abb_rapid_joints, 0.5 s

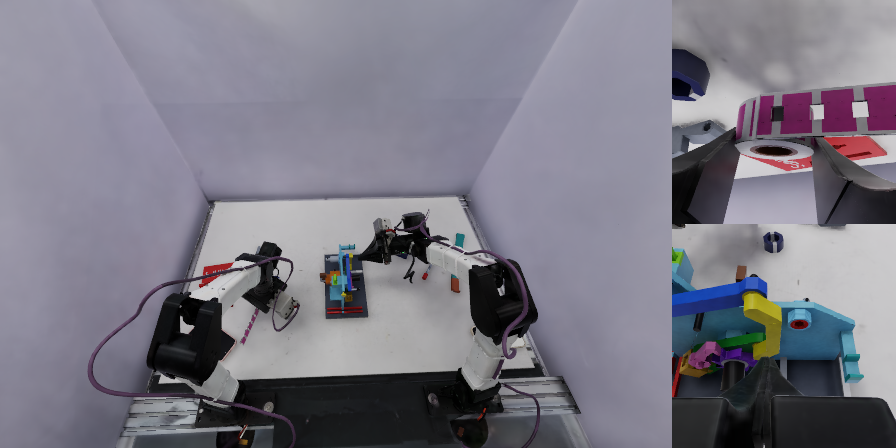R joints 13 111 71 -5 -73 -42, 379 -56 149, -1 98 -20, 100 1 -2, 0. L joints -15 98 60 -49 -9 108, 318 288 54, 9 15 -99, -84 54 0, 53. Camera -55 41 878, 62 -2 -79, -4 -100 0
T_ROB_R: MoveAbsJ [13.2,110.5,70.9,-4.9,-72.6,-41.6], vmax, fine, tool0;
T_ROB_R: g_MoveTo 0.0;
T_ROB_L: MoveAbsJ [-14.6,98.3,60.5,-49.4,-9.0,108.4], vmax, fine, tool0;
T_ROB_L: g_MoveTo 52.6;

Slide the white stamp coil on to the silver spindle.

T_ROB_L: MoveAbsJ [-9.0,104.6,81.4,-58.3,31.1,96.1], vmax, fine, tool0;
T_ROB_L: g_MoveTo 40.6;
